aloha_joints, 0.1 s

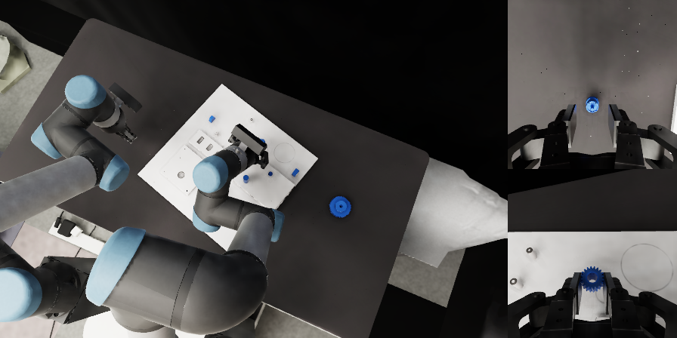R joints -174 -60 126 -194 -104 18, 590 -114 58, 62 -18 -77, -29 -96 -1, 19. L joints -195 -78 126 -138 -90 2, 471 259 53, 0 0 -100, -30 -96 0, 30. Camera 269 -231 1130, 22 9 -97, 39 -92 0
[-3.411, -1.358, 2.197, -2.408, -1.572, 0.031, 0.35, -3.036, -1.042, 2.192, -3.379, -1.817, 0.319, 0.23]

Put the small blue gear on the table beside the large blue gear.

[-3.411, -1.358, 2.197, -2.408, -1.572, 0.031, 0.35, -3.036, -1.049, 2.191, -3.370, -1.817, 0.319, 0.00]
